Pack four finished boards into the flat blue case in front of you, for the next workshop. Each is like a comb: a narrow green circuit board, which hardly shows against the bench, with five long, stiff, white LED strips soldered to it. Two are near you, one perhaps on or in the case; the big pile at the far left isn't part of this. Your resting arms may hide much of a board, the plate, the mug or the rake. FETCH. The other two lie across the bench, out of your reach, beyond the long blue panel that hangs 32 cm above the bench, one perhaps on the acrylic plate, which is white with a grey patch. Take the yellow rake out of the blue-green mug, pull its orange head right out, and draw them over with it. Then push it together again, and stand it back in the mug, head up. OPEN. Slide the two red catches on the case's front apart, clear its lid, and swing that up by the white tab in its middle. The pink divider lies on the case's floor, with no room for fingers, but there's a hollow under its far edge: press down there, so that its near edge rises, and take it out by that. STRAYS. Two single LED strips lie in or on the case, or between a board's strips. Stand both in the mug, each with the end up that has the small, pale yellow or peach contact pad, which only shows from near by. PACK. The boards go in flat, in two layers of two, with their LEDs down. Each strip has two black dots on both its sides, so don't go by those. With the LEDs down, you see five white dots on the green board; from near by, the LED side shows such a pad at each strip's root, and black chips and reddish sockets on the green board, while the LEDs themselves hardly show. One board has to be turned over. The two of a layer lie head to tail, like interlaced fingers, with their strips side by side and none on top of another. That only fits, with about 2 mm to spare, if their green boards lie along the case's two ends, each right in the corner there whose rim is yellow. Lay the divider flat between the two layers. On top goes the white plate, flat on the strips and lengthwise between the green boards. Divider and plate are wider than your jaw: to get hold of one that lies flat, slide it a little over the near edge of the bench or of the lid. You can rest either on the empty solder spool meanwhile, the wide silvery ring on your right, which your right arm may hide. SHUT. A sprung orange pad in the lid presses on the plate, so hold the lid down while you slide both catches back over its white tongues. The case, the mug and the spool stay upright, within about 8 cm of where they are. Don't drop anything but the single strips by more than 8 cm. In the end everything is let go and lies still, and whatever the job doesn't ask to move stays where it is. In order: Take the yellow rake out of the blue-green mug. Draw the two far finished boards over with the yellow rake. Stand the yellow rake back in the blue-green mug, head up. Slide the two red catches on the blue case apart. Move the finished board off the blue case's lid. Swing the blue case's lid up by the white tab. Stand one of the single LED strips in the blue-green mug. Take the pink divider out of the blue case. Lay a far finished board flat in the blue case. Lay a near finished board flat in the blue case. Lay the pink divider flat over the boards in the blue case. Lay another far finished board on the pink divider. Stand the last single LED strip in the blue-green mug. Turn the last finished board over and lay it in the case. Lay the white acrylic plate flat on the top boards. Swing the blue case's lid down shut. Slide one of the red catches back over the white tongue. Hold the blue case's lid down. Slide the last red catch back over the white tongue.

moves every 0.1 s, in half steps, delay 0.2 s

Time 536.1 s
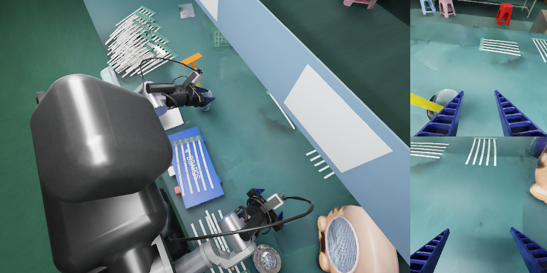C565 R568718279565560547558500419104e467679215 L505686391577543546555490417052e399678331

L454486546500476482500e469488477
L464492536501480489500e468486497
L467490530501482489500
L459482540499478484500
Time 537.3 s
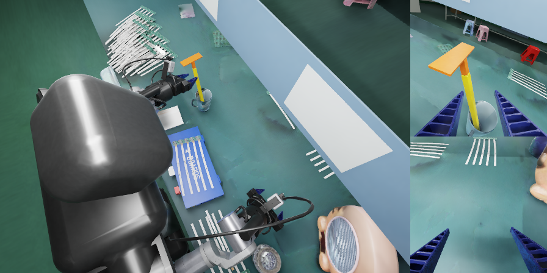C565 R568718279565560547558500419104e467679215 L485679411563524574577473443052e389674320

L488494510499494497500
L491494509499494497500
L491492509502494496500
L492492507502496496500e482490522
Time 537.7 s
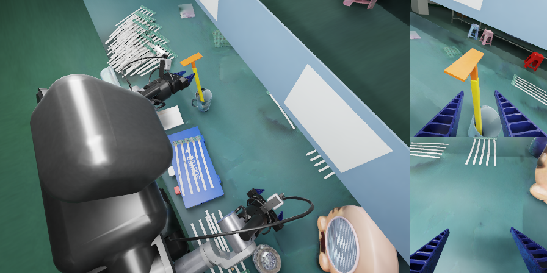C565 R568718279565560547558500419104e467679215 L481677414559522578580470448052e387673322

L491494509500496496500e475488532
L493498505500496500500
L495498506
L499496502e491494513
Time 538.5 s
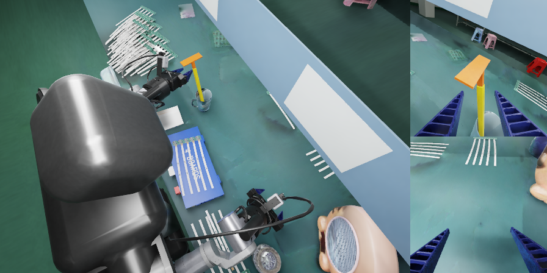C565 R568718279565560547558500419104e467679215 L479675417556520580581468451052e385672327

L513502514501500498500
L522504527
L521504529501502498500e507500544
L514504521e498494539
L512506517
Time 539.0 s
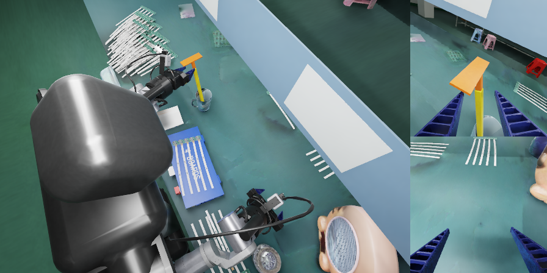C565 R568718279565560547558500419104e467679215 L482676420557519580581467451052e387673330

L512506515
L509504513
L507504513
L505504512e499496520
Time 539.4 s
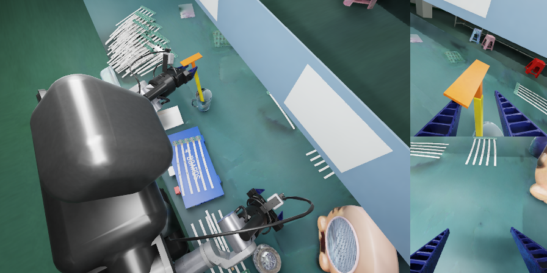C565 R568718279565560547558500419104e467679215 L485676423557519580580468450052e387673336

L505504512e496494521
L506504510
L507504508
L504502505
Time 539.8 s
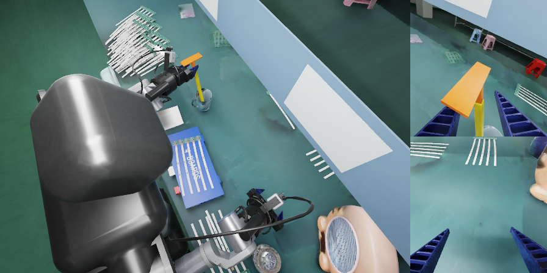C565 R568718279565560547558500419104e467679215 L486677425557519580580467450052e388672339

hold
hold
hold
R484486510509498513460 L500502500500500500460
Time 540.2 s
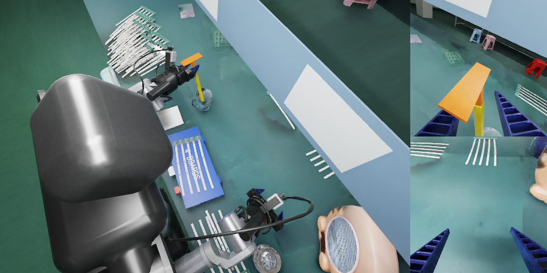C565 R568718279565560547558500419104e467679215 L486677426557519580580468450052e388672340

R468470519519498525460 L499502502500500500460
R469456520520498526469e540490462 L500500500501500498463
R467460521520496526488e545486451 L500500500501500498482
R465462520520494526500 L497500501500500500487
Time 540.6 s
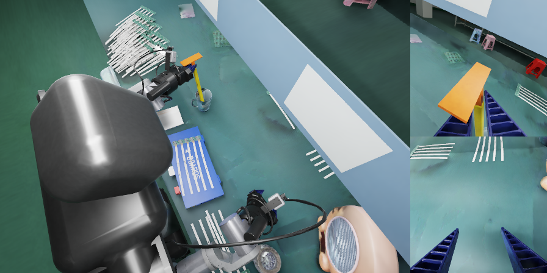C565 R563714282557563553558516420068e470679214 L487677426557519580580467450016e388672340

R464462522522496527500 L497500501500500500487e494494508
R468460519520498526500 L513484480512500508487
R467460521520498528500e531490480 L532470455523502516490
R467460521520498526500e530488477 L543464446524502514490
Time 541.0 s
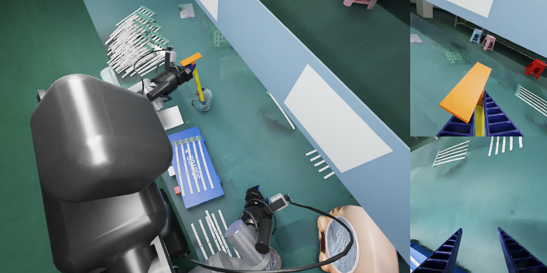C565 R554707287541564565554540426061e477677208 L486677425556518581581470450014e389672340

R468464519520496526500 L543462446525502513490
R468464519520496528500 L540456448523500512490
R470466519519498525500 L535450453520498513490e535510515
R480478512512500515500 L525462468514498507490e519500532
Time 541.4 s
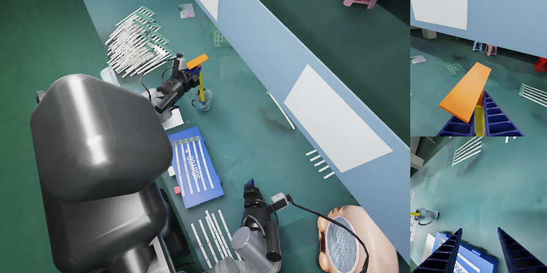C565 R546698292526560576545562435061e481675205 L493670416555510583584490446014e395676336

R484484510511500514500 L515454483507494504490
R478480513513498518500e509496491 L506438492504486502490
R478476513515498519500e509494491 L509420491504484497490
R478478513513498518500 L505422494502484496490e581502543
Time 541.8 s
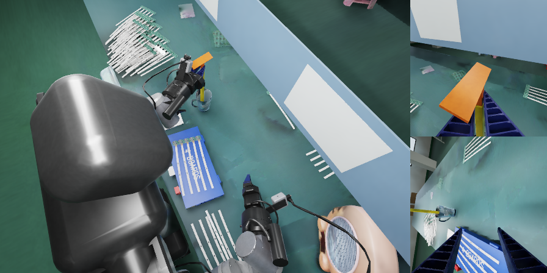C565 R541693295517555582536574443061e482676206 L497661411549506587587501451014e403678339

R478480513512498520500 L504420497500482496490e584492556
R477478515512498520500 L504416500502482496490
R487486507508500511500 L505446498502490496490
R485484508510498512500 L511468526495502493490e527482545
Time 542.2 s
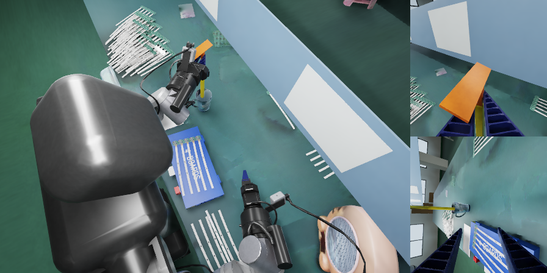C565 R536688298508548587525584452061e483675206 L497646410537506593593501463014e419678345

R478478513513498518500e501498494 L518474554488508494490e517474565
R477478515514498521500e500498491 L513462563488506492490
R470476514516498522500 L512478564483512489490
R466472519518498527500 L514490570479518489490
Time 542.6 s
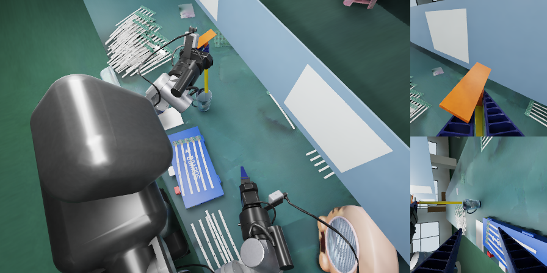C565 R532683301502540591516590460061e482675206 L501639416539511591592495461014e428675353

R478482513512498517500 L501488552486508493490
R478480513513498518500 L496492538484508492490
R466468519520498528500e489500495 L505502534473516491490
R462468521520498531500e486500493 L492500534471514492490
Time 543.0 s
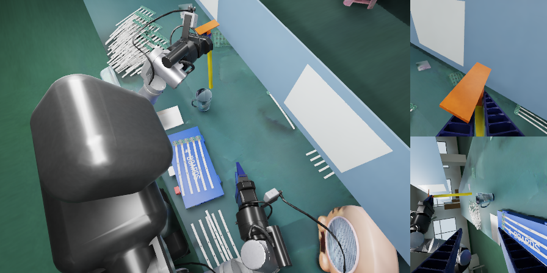C565 R526678304495530595503595470061e480676207 L504638427550521584586484452014e429671361

R462470521520496528500 L491502522471514492490
R461466523521496529500 L488502510468514493490
R462466521520496531500 L488502501468514493490
R462466521520496531500e479500494 L488496494470514494490
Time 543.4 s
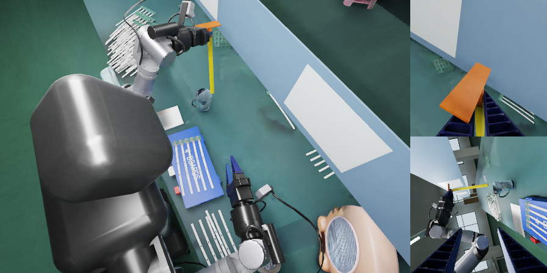C565 R518670308488513598483597485061e477677208 L504639430562535570578468447014e429666367

R461466523520498531500e480498487 L488498487467514494490
R460472522520496531500 L488492480467514494490e482464540
R460466522523496530500 L488490476467514494490e472462542
R461466523521498529500e473500500 L485492472468514497490
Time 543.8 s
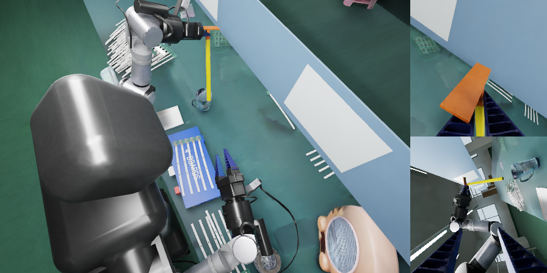C565 R511662313485494599462592500061e472677209 L503640427572548551570452447014e431661373

R461466523520498531500e478496491 L489490465466514496490
R474486511509496518500 L492486458466514496490e473466531
R492498503 L493486452467514499490e455464531
L494498445466512501490
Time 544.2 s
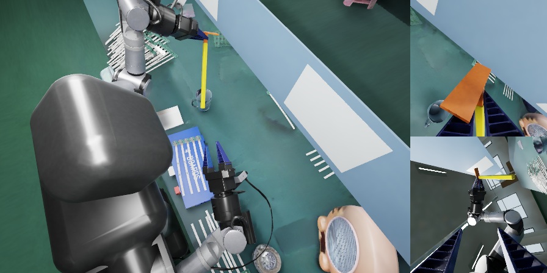C565 R503655317486476596444582512061e467678210 L501638418578555528562437452014e428655379

Re520492474 L497502436464512500490
Re525492468 L501508436470504498490e473502500
R496502503 L506518440474498498490e473514491
L508522439478498500490
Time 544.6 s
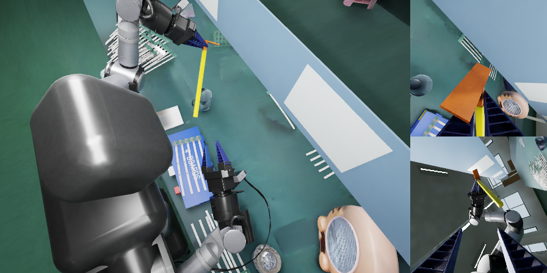C565 R503655317486476596443581512061e468677208 L500637405581559506557426464014e423651383

L504512466488498501490
Re518492478 L504514475493496501490e468504497
Re521492477 L507518472491492500490e455504495
L506522471493494501490
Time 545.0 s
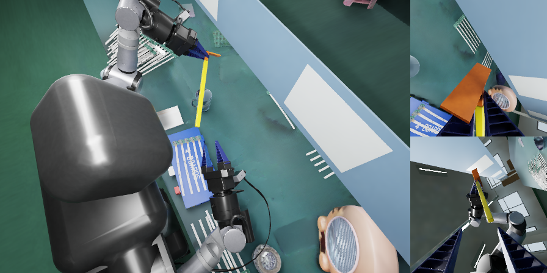C565 R503655317486476596443581512061e469677207 L502640395581558500556421475014e419654381

L505516478494494499490
L505512482494494499490e465498498
L505510485496496500490e455486504
L501512489497498501490
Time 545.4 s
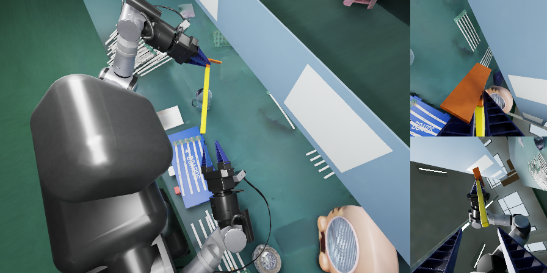C565 R503655318486476596443581512061e471676204 L503643390582557500557419482014e414656379

Re511494488 L501508489496498500490
Re511494488 L503506490e477492502
L503506490497496501490e473488504
L500510491
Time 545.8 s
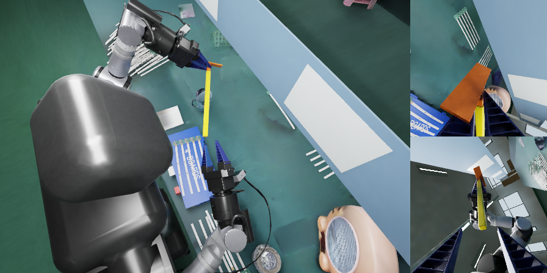C565 R503655318486476596443581512061e472676203 L504645388582557500556419486014e409655379

L501504494
hold
hold
hold
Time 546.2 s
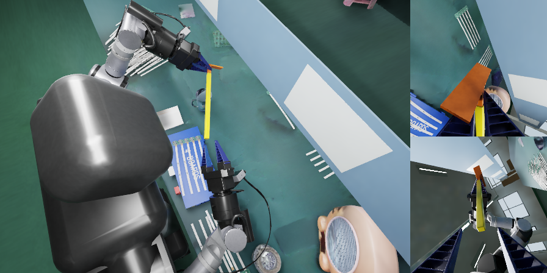C565 R503655318486476596443581512061e472675203 L504646386582558500557419487014e406654379

hold
hold
hold
R495494520501500512500
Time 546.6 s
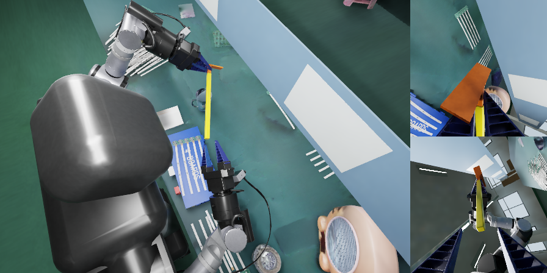C565 R503655318486476596443581512061e472675203 L504646386582558500557419487014e406654379

R489490539501500525500
R485488542502498519500
R490488538500498509500
R495492531
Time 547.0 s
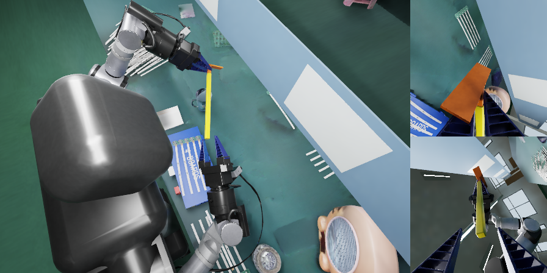C565 R502654323488474596435575512061e472676205 L504646386582558500557419487014e406654379

R495494518501500503500
R497496514e516498499
R499498515e520498497
R497500514
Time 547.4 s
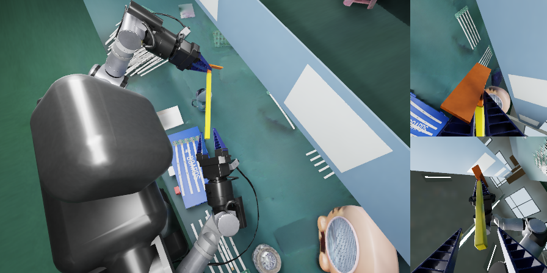C565 R500652328489473596433573512061e473677208 L504646386582558501557419487014e406654379

R498500513
R498498513
R498498513
R498498513
